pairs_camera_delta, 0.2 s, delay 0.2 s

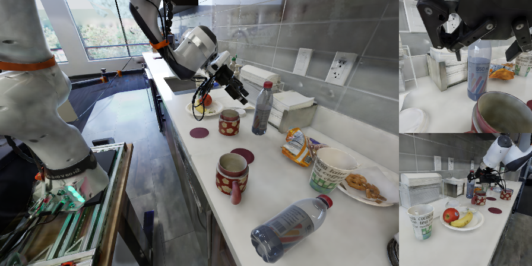R 199 -139 663, 73 66 17, -30 53 -79, 88. Camera 412, -4 -83 -56

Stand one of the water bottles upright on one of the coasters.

position x=+48 y=+25 z=-3 rotation rx=+0.2 ry=-0.1 rz=-0.1
